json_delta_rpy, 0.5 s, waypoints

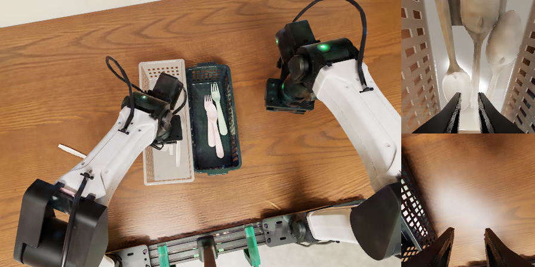R 306 -241 133, 0 0 -100, -29 -96 0, 35. L 304 57 46, 1 -2 -100, -8 -100 2, 20. Camera 148 -6 753, 20 -5 -98, -20 -98 1

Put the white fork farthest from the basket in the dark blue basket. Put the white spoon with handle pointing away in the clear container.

{"right": {"position": {"x": -36.2, "y": -109.7, "z": -19.8}, "rotation": {"roll": 0.2, "pitch": 1.1, "yaw": -3.7}, "grip": 0.39}, "left": {"position": {"x": -6.2, "y": 17.3, "z": 76.7}, "rotation": {"roll": 1.4, "pitch": 1.5, "yaw": 8.9}, "grip": 0.20}}
